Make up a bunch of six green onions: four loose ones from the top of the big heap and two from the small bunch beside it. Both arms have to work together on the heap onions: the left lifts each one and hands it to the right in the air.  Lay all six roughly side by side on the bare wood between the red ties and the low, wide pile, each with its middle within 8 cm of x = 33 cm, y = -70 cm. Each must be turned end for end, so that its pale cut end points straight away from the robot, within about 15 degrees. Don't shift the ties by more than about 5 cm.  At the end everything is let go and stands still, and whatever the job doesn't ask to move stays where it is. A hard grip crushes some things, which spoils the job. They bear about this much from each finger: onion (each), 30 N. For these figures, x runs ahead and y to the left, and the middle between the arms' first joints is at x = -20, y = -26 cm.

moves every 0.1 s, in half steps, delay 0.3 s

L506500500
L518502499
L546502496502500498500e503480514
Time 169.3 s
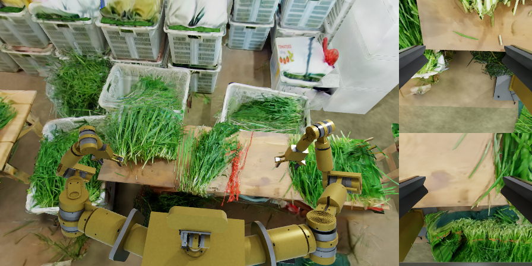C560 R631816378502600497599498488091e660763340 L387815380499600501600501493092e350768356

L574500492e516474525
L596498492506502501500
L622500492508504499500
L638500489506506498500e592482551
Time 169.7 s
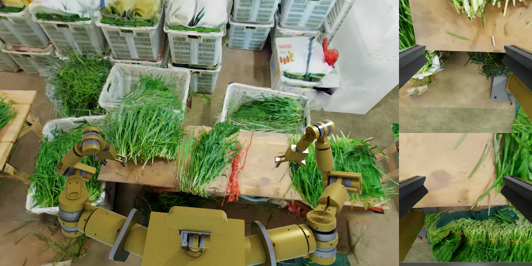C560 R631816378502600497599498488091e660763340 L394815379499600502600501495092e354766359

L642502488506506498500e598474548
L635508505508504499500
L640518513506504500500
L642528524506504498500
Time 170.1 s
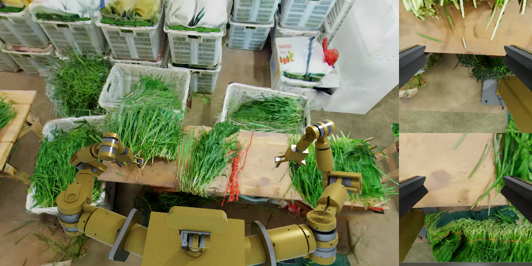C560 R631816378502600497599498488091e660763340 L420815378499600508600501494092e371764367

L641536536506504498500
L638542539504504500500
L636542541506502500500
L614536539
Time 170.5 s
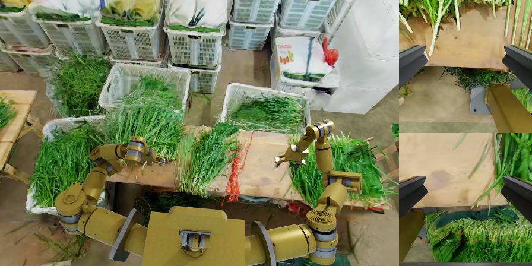C560 R631816378502600497599498488091e660763340 L449821385501599514600500493092e392762372

L591534537502502502500
L558522523
L531512507
L514504499
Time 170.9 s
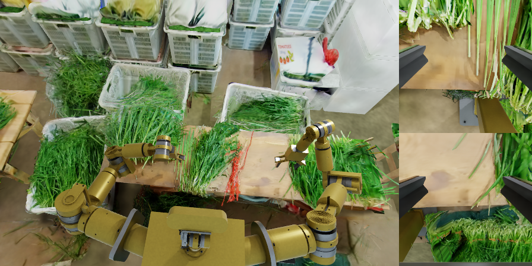C560 R631816378502600497599498488091e660763340 L473829396501599517600500492092e408760371

L506502496
L506502496
L506500496
L506500496
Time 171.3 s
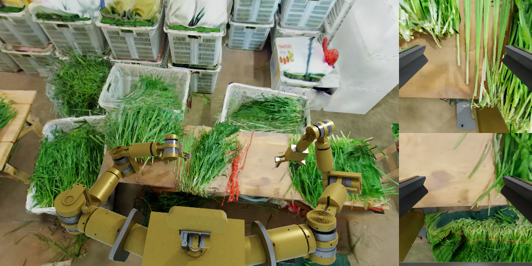C560 R631816378502600497599498488091e660763340 L476830397501599517600501492092e413759371

L506502496
hold
hold
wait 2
L499506492500498498460
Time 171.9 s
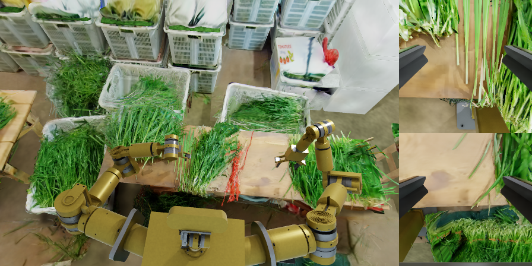C560 R631816378502600497599498488091e660763340 L476830397501599517600501491092e413759371

L499512484496498498460
L497532462490500501460
L498546446486500501460
L497558440484500501474
L497560440486498501488
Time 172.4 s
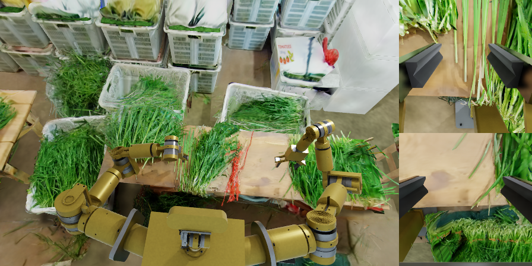C560 R631816378502600497599498488091e660763340 L476833393501599514600500492044e413761370

L496558454488498501500
L498558470488500501500
L497540486494500500500
L496520496
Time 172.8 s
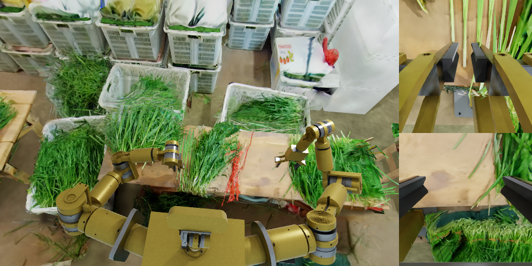C560 R631816378502600497599498488091e660763340 L476845382501600504600499493017e412767367

L498508498
hold
hold
hold
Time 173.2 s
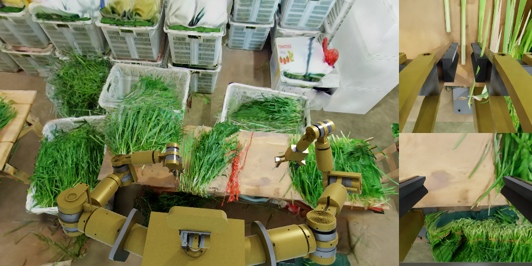C560 R631816378502600497599498488091e660763340 L476850380501600501600499493017e411770365

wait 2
L498502500
L496502500498500502500
L496500500
L496500504
L498502502
L500504500
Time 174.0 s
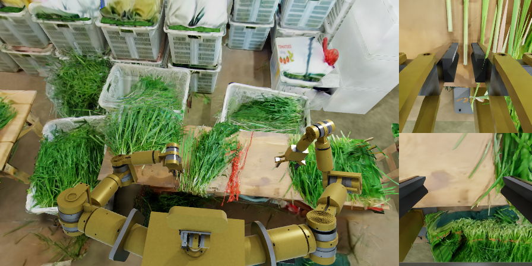C560 R631816378502600497599498488091e660763340 L475851380500600500600500494017e411770365

hold
L500502500
L500504502
hold
L500502500
L500502500
L500504500
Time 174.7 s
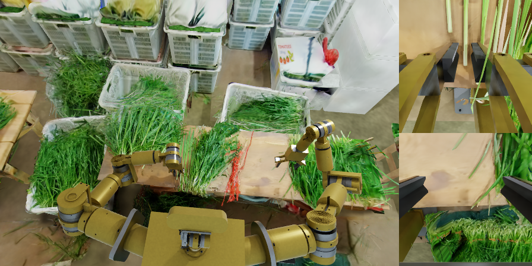C560 R631816378502600497599498488091e660763340 L475852380500600501600500493017e411770365

hold
L500504500
hold
L498504500
hold
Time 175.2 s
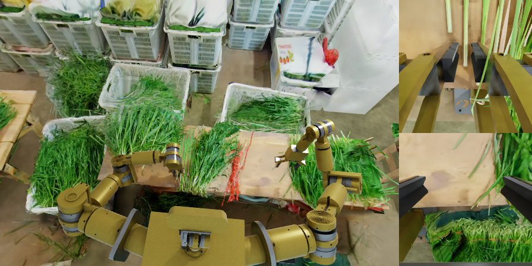C560 R631816378502600497599498488091e660763340 L475852380500600501600500493017e411771365

L500502500
L500502500
L500504500
hold
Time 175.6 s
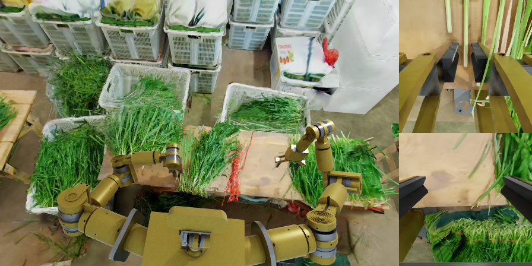C560 R631816378502600497599498488091e660763340 L475853380500600501600500493017e411771365

L500504500
hold
L500502498
L500504500
L500504500
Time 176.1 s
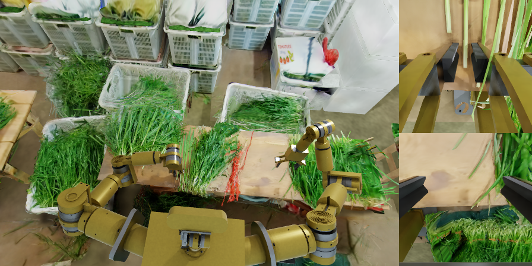C560 R631816378502600497599498488091e660763340 L475854380500600501600500493017e411771364

hold
L500504500
L500504500
L500500500
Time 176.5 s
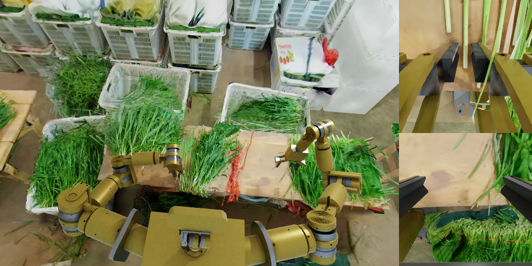C560 R631816378502600497599498488091e660763340 L476854380500600501600500493018e411771364

hold
L500498500
L500498500
hold
L500500500500500500488
L500500498500500500488
L500498498500500500495
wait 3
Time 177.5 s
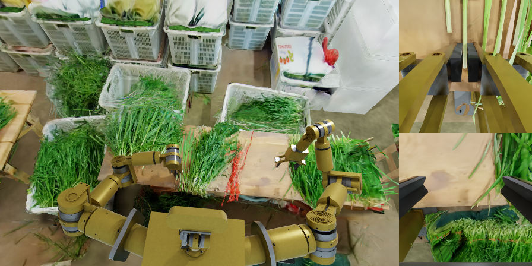C560 R631816378502600497599498488091e660763340 L475854380500600501600500493006e411771364

R498500500500498500500 L500490500500500500506
R494500500500494500500 L500482500
R478496506500482498500 L502456502
R465494509500470496500e493470517 L502432502
R439490515501450494500e476462530 L504418504
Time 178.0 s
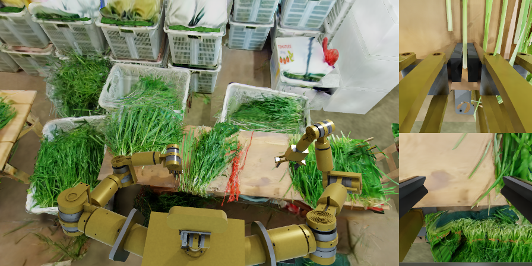C560 R631817378502600497599497490091e659762341 L475853380500600500600501493006e412770365

R429486518503436488500 L508416503
R408482524507430485460 L517422509502502496500
R396482527511424483460 L525428510501502492500
R388482525513420485460e427464540 L535446513499504486500
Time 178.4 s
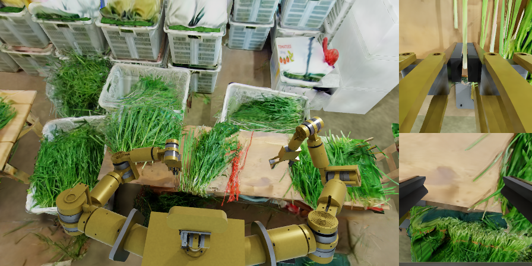C560 R620815381509600499597492525091e653758346 L475838379499600500600501494006e413764368

R388480525515420485471e439458533 L541464515497506482500
R398478527521422486487 L541472515496506478500
R394480525521420488500 L543474514496508474500
R392482525521420492500 L541476515494508472500
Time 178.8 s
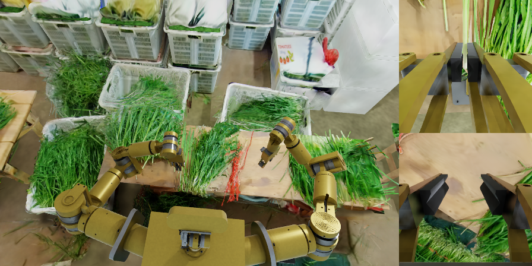C560 R599813386517597515565477572035e639753354 L482826381508600498599491490006e413759371

R394482523522422496500 L541476515494508472500
R398482523524422500500e510480503 L543474514494508472500
R398484523524424502500e530480498 L541474513494508474500
R403484522522424504500 L541476515494508474500
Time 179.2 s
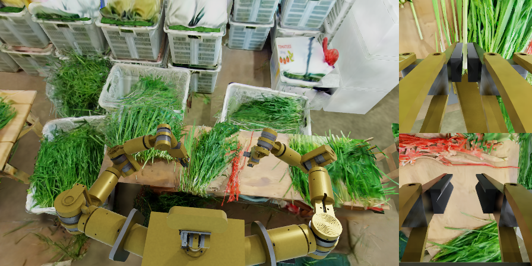C560 R576809392506592539511461591031e632749357 L492820384529596494594471483006e409760372

R405484522521424506500 L543476512494508472500
R410486524519428510500 L541476513494506472500
R407490522517428515500 L541476513494508474500
R423494520513432513500 L541476513494508474500
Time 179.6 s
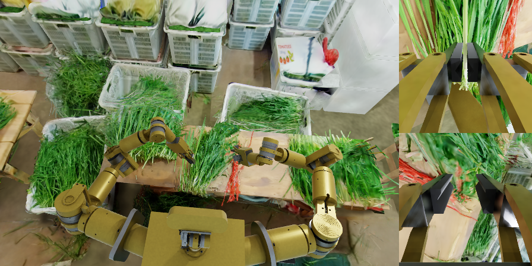C560 R551805397474583549461444573031e639748355 L502814387547587487584451478005e405762372

R433496520507440513500e527514484 L539476513492506477500
R449498516503454512500 L531484509495506482500
R463498513501468508500 L525486506497504486500
R476500506500482504500 L514490503497502492500
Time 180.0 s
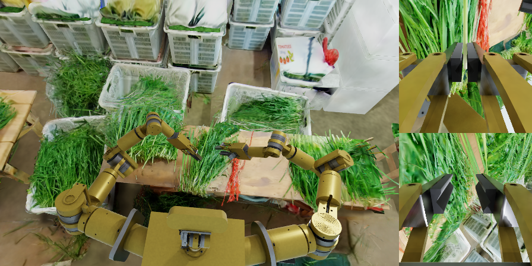C560 R531801400441573534436432535031e648751351 L511809390562576480572435476005e404764371

R488500505498494502500 L506496501
R496500500
hold
hold
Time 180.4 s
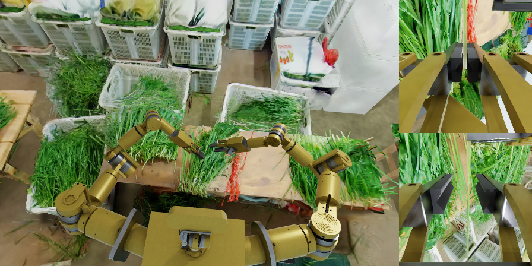C560 R526801402434571525433430525031e648753350 L514808390566571477567430476005e405764371

hold
R496504502
R493508507
R483518511
R475526518
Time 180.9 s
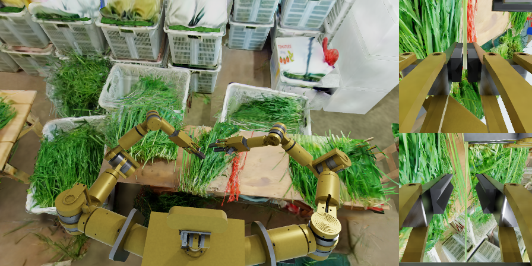C560 R526801402434571524433430525031e646753351 L514808390566571477567430476005e405764371

R471528516
R469528517
R479520512
R486512505
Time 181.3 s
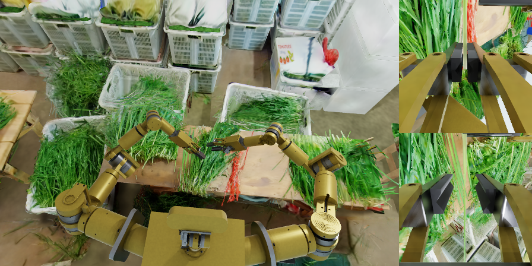C560 R522806406434571524434430525031e643755352 L514808390566571477567430476005e405764371

R494506502500500500474
R496500498500500500474
R498500498500500500486
hold
